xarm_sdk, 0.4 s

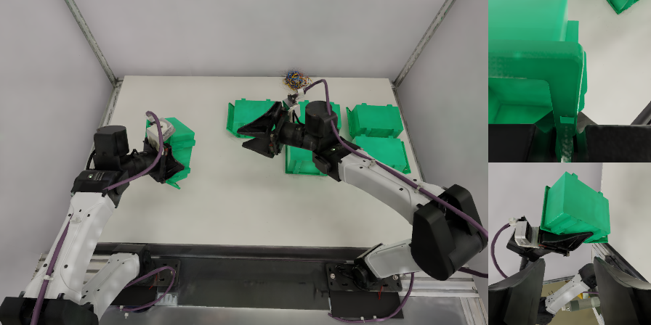R 295 24 261, 38 90 -19, -2 -20 -98, 59. L 252 201 186, 58 -64 -50, -65 -73 19, 6. Camera -115 16 851, 49 2 -87, 2 -100 -1
right.set_servo_cartesian([294.8, 23.7, 260.9, -101.3, -3.4, -22.3])
right.set_gripper_position(569)
left.set_servo_cartesian([251.8, 201.4, 185.6, 159.7, -57.5, -24.4])
left.set_gripper_position(55)

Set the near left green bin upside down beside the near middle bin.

right.set_servo_cartesian([283.7, 41.8, 293.6, -90.5, 0.4, -16.9])
right.set_gripper_position(579)
left.set_servo_cartesian([299.6, 116.8, 231.0, 154.5, -84.2, -28.4])
left.set_gripper_position(0)
